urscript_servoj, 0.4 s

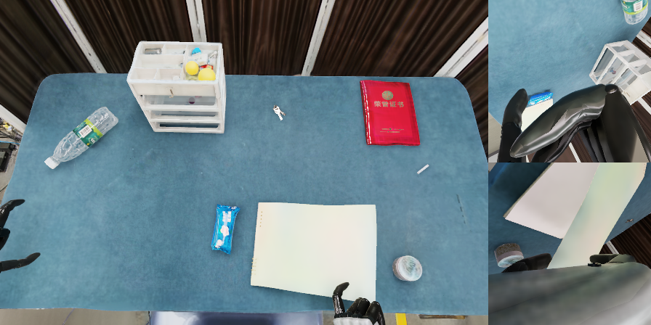R joints -14 -100 0 -63 -133 98 -76, 227 -256 141, 77 -13 -62, 49 75 45, 48, tips -2 90 120, -14 129 142, -18 79 85, -37 77 79, -49 76 65. L joints -3 -66 -5 -94 85 87 6, 314 425 215, 52 -51 -69, 85 21 49, 102, tips 18 68 139, 24 157 142, 28 79 84, 40 79 69, 58 77 63. Camera 236 -16 862, 36 1 -93, 5 -100 0
servoj([-0.2404, -1.7519, 0.0084, -1.1018, -2.3148, 1.7070, -1.3251]) # right
rq_move(138) # right
set_thumb([-0.002, 0.090, 0.120]) # right
set_index([-0.014, 0.129, 0.142]) # right
set_middle([-0.018, 0.079, 0.085]) # right
set_ring([-0.037, 0.077, 0.079]) # right
set_little([-0.049, 0.076, 0.065]) # right
servoj([-0.0489, -1.1509, -0.0834, -1.6456, 1.4880, 1.5145, 0.1105]) # left
rq_move(0) # left
set_thumb([0.018, 0.068, 0.139]) # left
set_index([0.024, 0.157, 0.142]) # left
set_middle([0.028, 0.079, 0.084]) # left
set_ring([0.040, 0.079, 0.069]) # left
set_little([0.058, 0.077, 0.063]) # left

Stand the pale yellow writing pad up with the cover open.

servoj([-0.1794, -1.8546, 0.0274, -1.0381, -2.4840, 1.7566, -1.5599]) # right
rq_move(188) # right
set_thumb([-0.001, 0.092, 0.116]) # right
set_index([-0.015, 0.121, 0.140]) # right
